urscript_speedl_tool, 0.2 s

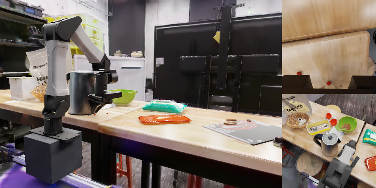R -232 226 955, -7 99 7, -63 1 -78, 21. Camera 252, 0 14 99, 100 -2 0

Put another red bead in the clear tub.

speedl(in_tool([0.001, -0.001, 0.021, 0.00, 0.00, 0.00]), a=5)
rq_move(178)
